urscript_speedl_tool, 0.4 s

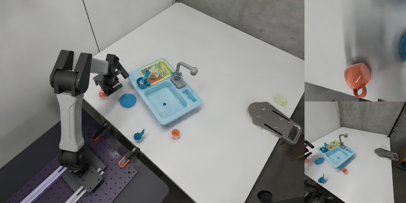R -281 804 589, -26 91 33, 62 42 -66, 74. Camera 897, 0 84 54, 100 0 0

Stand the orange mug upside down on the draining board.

speedl(in_tool([-0.004, 0.005, 0.002, 0.00, -0.01, 1.79]), a=5)
rq_move(0)
